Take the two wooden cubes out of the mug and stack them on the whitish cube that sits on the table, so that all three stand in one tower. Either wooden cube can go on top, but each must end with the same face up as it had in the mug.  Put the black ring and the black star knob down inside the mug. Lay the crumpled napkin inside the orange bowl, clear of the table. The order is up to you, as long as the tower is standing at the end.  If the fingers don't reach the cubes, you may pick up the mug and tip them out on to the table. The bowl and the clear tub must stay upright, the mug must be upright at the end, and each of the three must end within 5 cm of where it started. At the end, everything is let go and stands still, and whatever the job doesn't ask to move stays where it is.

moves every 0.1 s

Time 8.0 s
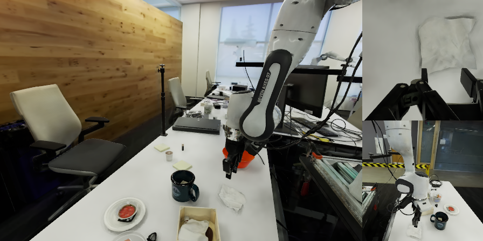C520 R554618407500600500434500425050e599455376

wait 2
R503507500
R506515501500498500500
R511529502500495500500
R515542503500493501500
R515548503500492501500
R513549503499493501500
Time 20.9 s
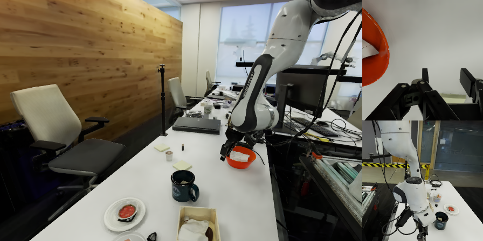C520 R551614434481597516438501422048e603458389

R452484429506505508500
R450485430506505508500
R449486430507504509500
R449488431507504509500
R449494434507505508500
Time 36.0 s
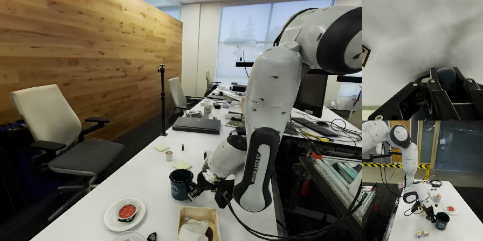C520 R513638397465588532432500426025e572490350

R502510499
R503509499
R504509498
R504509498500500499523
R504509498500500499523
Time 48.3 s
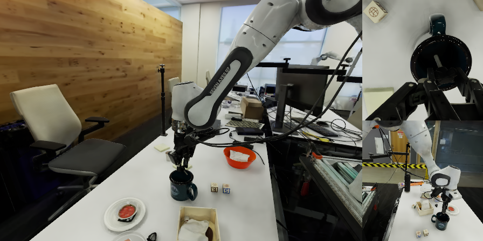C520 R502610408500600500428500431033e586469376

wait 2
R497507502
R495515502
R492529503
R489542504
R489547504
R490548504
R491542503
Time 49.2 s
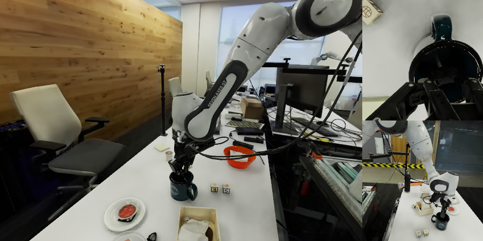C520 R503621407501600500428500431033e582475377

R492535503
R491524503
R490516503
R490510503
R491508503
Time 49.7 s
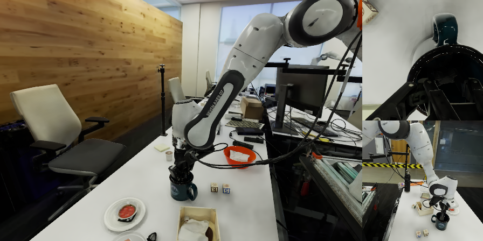C520 R503627407500600500428500431033e580480378

R492508503500500500514
R493508503500500500510
R494508502500500500510
R496507501
R498504501
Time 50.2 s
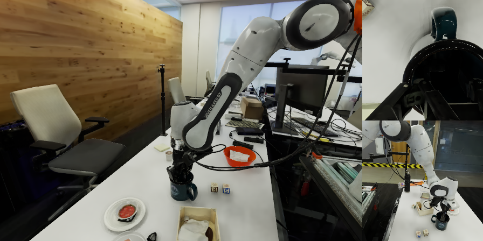C520 R501628408500600500428500430043e579482378

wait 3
R501500498
R501500498
R501500498
R503492498
R504483497
R507465496
R510448494
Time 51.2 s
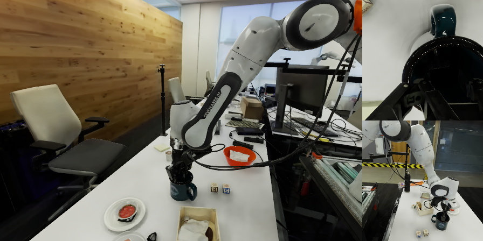C520 R500627408499600500428500431043e579481378

R506445483500490500517
R503448471501480501517
R498460459502470502528
R496473454503465502519
R495482455503463503513
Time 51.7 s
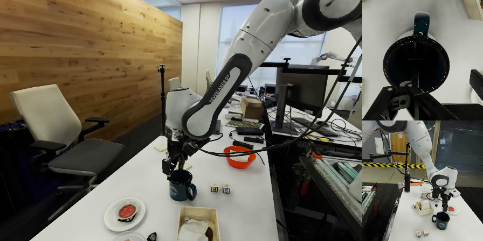C520 R495614397497600501449499414073e583472375

R493486457503462504500
R490489460503461506500
R488490462503461507500
R487492462502461507500
R485495461502460507500
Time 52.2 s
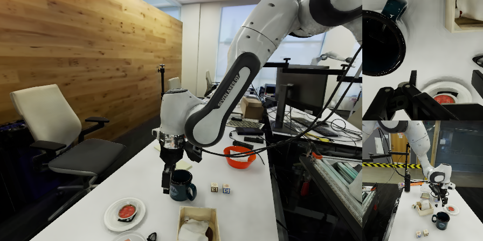C520 R489612380492600499493499400076e583472373

R484501461501460507500
R482508462500461508500
R480523462499461508500
R476536463499461508500
R475550465498463508500
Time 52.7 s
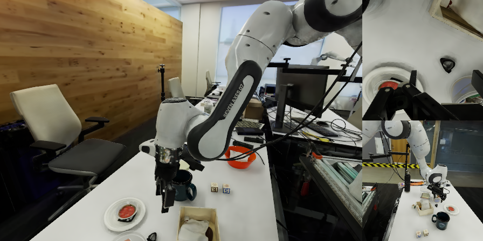C520 R484618364488599493539498408076e580478374

R473559467498465508500
R477558476498475507500
R480554484499483506500
R483542492500490505500
R485531496500493504500
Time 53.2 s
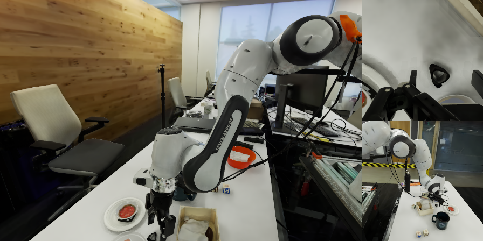C520 R480639356487598487560497420076e573496376

R486517497501495504500
R488506498501496504500
R490499498501496504500
R492497498501496504500
R494496499502496503500
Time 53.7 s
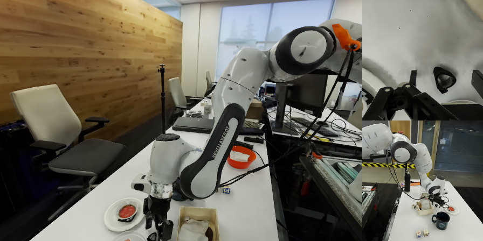C520 R478642355486598486560497420076e572501376

R495497499502496503500
R496498499501497503500
R498499500
hold
R502500502
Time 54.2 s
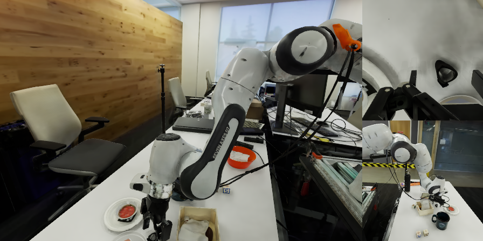C520 R477641354484598486563499422076e572501375

R502501502
R503500501
R502500500
R502500500
R502499500
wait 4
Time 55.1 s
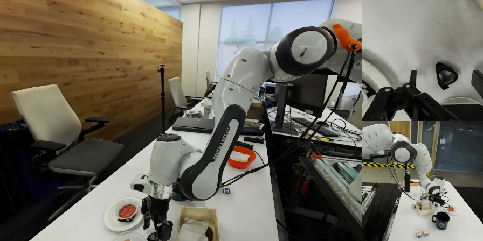C520 R477642355484598487563500422076e572501375

R501498500500500499460
R501498500500500499460
R501498500500500499460
R501498500500500499460
R501498500500500499460
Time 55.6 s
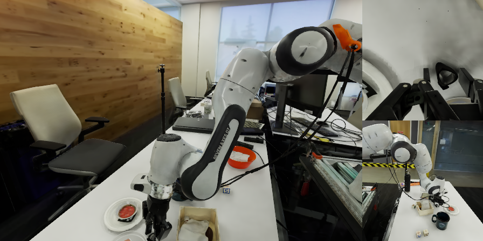C520 R477642355484598487563500422044e572501375

R501498500500500499460
R501499500500500499465
R501499500500500499473
R502500500500500499473
R502500500500500499473
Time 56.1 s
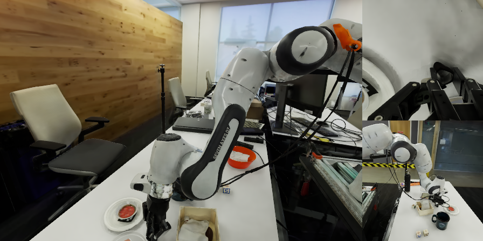C520 R477641355484598487563500422027e572501375

hold
hold
hold
hold
R500491499
R500483499
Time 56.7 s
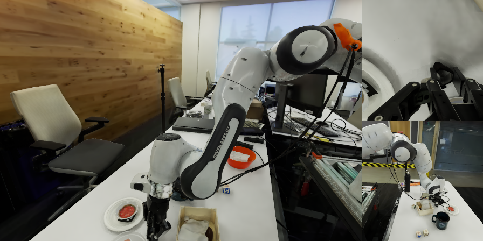C520 R477641355484598487563500422027e572500375

R503466505500503500490
R506453510500506499490
R513438520501510497490
R519427528501514496490
R527429540501520495490
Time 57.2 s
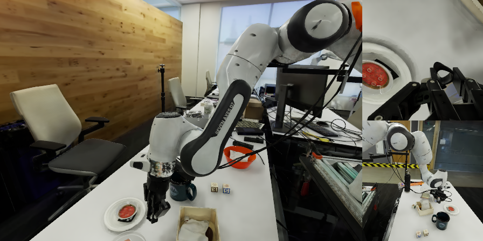C520 R478623362485598491556501417027e577486376

R534434549502524494490
R540454561502529493490
R544471569502532492490
R544488573502534492490
R542499573501535492490
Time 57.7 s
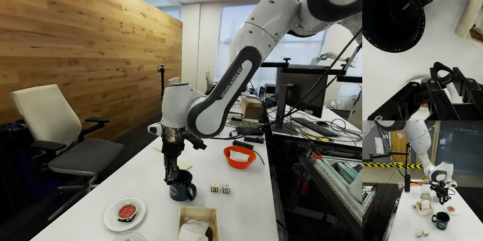C520 R491608387493600499523500403027e586470379

R535505563500532493490
R528507554500528494490
R518506538499522496490
R511505527499517497490
R503503513499510499490
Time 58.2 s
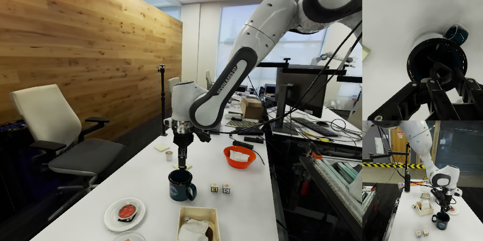C520 R503610407500600500493500400027e589468383

R497502505499506500490
R494501500499503500490
R493501499
R493501499
R492501499
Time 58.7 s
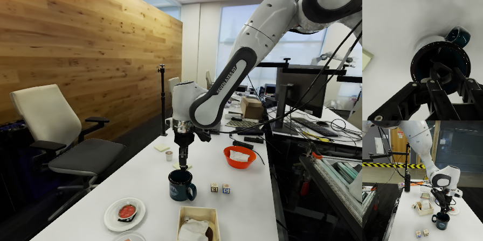C520 R503610408501600500490500400027e589468383

R492501499
R493501499
R494503499
R496504499
R497505500
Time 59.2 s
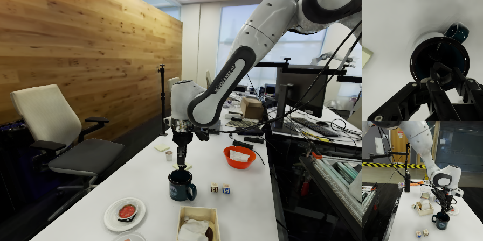C520 R502609407501600500489500401027e589469383

R499504500
R499503500
hold
hold
hold
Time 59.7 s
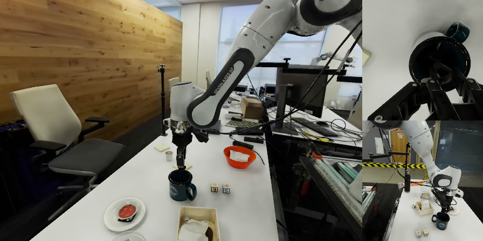C520 R501611407501600499489500401027e588470383

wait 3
R499507501
R497515501
R495529501
R492540502
R492544502
R493543503
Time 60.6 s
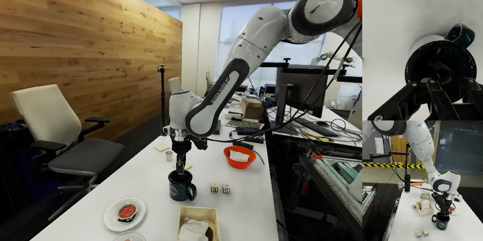C520 R501620406502600498489498401027e584476385

R495537503502500502490
R496530504503500502490
R496519506503500502490
R495510506504499502490
R495504507503499502490
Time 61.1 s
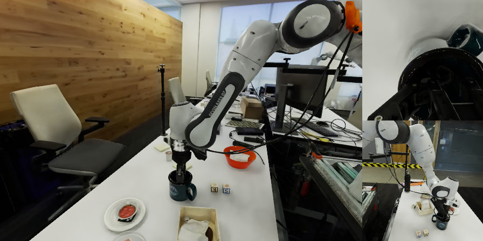C520 R501629406502600497489497401027e581482386

R496501507503499502490
R497502506503499502514
R498502506503499502510
R499502505503499502510
R500502503
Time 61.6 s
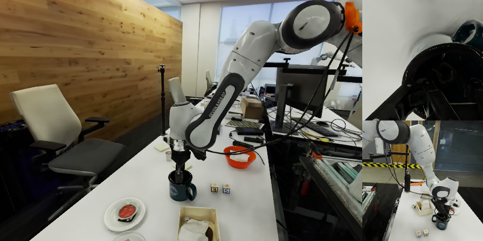C520 R500629407500600499489499401037e581483385

hold
R502501500
R503501499
R503501499
R503501499
R503501499
R503501499
R505492498
R506482498
R510464497
